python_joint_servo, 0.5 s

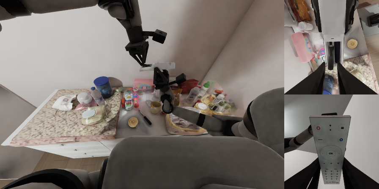R joints -19 35 -57 -108 74 -67 -55, 420 -9 416, 6 43 90, 97 -25 6, 37. L joints -94 56 -62 -116 24 34 -79, 442 58 431, 5 -25 -97, -95 29 -13, 21. Torso joints 704. Base. Camera 65 60 604, 70 0 -72, 0 -100 1
right.servo_j([-0.330, 0.618, -0.996, -1.893, 1.285, -1.176, -0.963])
right.gripper.move(0.037)
left.servo_j([-1.642, 0.975, -1.081, -2.024, 0.424, 0.588, -1.372])
left.gripper.move(0.021)
torso.move(0.704)
base.move(0.000, 0.000, 0.000)

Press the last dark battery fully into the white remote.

right.gripper.move(0.000)
left.servo_j([-1.641, 0.969, -1.083, -2.024, 0.424, 0.590, -1.367])
